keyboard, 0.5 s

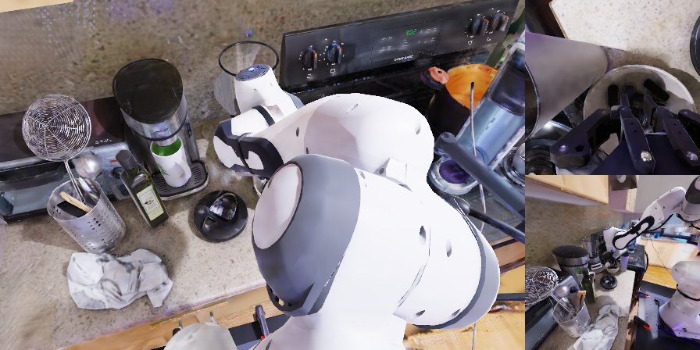R 44 734 515, 20 98 -8, -96 21 17, 25. Camera 832, 0 80 60, 100 0 0

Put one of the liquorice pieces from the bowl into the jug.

> x1
